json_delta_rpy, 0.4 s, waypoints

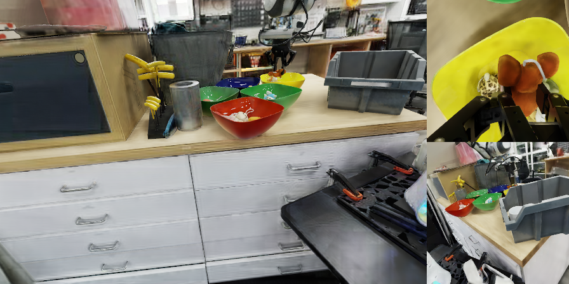R 688 -99 115, 1 1 -100, 88 47 2, 32. Camera -96 574 309, 82 -33 -48, -41 -91 -8

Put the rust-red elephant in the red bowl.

{"arm": {"position": {"x": 1.9, "y": -4.6, "z": 24.7}, "rotation": {"roll": -0.2, "pitch": 0.9, "yaw": 0.1}, "grip": 0.00}}
